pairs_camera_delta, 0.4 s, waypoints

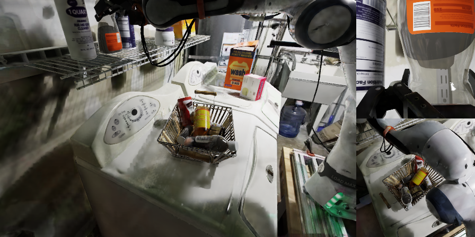R -271 -372 638, -78 18 59, -48 44 -76, 68. Camera 456, 5 -85 -52

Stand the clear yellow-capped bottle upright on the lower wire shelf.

position x=-7 y=+11 z=+2 rotation rx=+1.1 ry=-1.7 rz=-0.2 grip=-40
